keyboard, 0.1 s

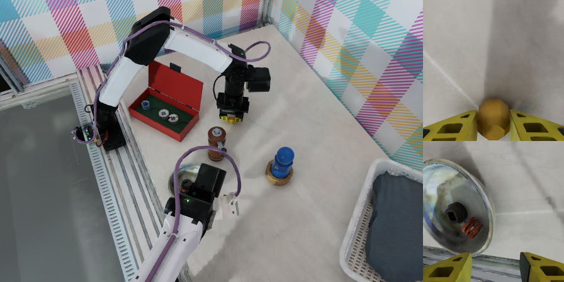R -39 775 314, -7 90 44, 15 44 -88, 36. L 67 848 654, 0 100 -1, 99 0 -17, 22. Camera 865, 0 83 56, 100 0 0

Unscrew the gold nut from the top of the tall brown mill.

R> a1 f2 w1 x1 L> x4
